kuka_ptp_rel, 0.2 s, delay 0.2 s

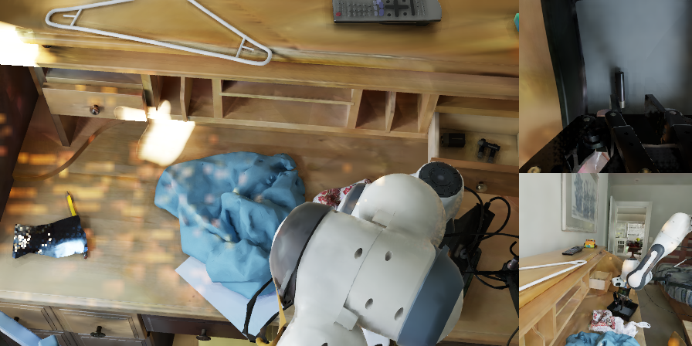R joints -12 21 -3 -132 3 162 -90, 545 -150 55, 16 -5 -99, -95 28 -17, 26. Camera -188 -26 1352, 54 14 -83, 26 -97 0

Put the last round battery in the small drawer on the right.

PTP_REL {A1 -0.15, A2 0.86, A3 0.13, A4 0.37, A5 -0.01, A6 0.48, A7 -0.02}
GRIP(25.6)
